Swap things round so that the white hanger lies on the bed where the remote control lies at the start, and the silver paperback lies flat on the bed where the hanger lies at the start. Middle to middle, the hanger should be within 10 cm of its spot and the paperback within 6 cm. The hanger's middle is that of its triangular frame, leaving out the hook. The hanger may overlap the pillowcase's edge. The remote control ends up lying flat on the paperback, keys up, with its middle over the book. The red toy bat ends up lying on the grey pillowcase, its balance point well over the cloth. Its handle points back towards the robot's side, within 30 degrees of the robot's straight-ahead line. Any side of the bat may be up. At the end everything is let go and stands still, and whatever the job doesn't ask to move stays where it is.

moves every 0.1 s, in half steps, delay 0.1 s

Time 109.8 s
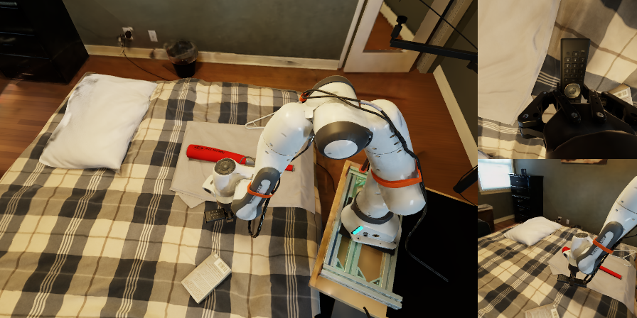C555 R485782377499600499528499404050e555626371

R471498437501488498490
R470502433503486497490
R467504430503484497490
R463506421504482499490
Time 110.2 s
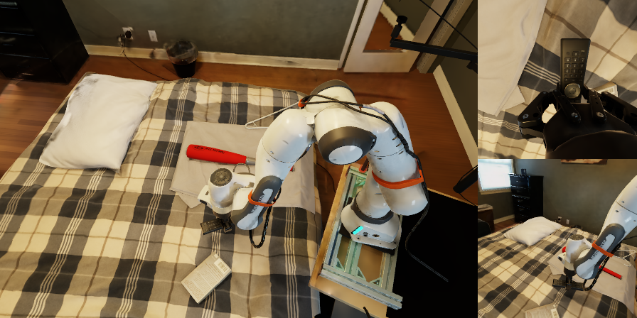C555 R483781366499600499537499407050e555627367

R467508436504488499490
R466510432504486499490
R465512429503484497490
R460512419503482497490
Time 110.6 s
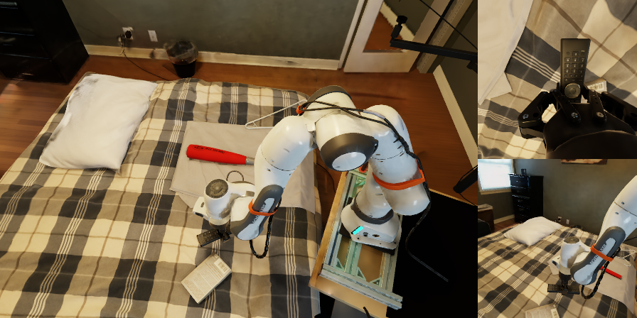C555 R480780355499600499546499411050e555628363

R465512437503488497490
R464512433504486499490
R463512429504484499490
R460512418504482499490
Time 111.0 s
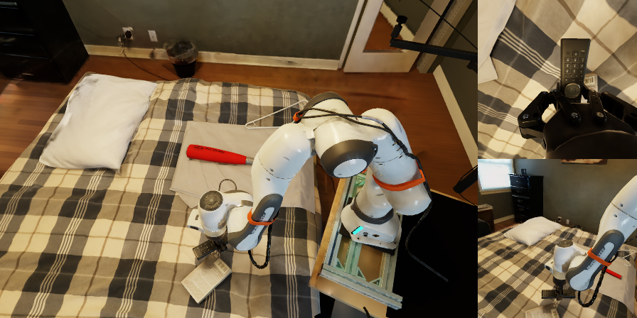C555 R477780345500600498554499416050e553629360

R464512435504486499490
R463516431504486499490
R463518429506484498490
R460520419506480498490
